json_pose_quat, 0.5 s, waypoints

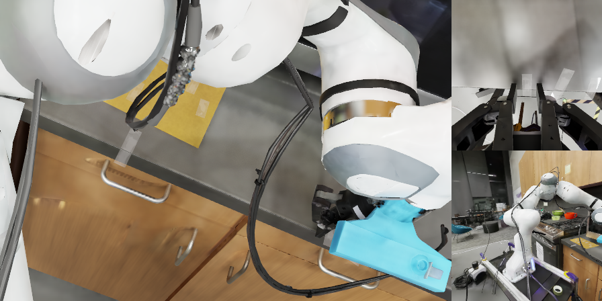R 262 -454 166, 1 0 -100, -40 -92 -1, 30. Camera 3 2 1008, 39 -33 -86, -13 -95 30
{"arm": {"position": [0.262, -0.454, 0.166], "rotation": [0.003, -0.979, 0.202, -0.004], "gripper": 0.030}}

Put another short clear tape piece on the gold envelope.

{"arm": {"position": [0.261, -0.453, 0.152], "rotation": [0.002, -0.979, 0.204, 0.004], "gripper": 0.000}}
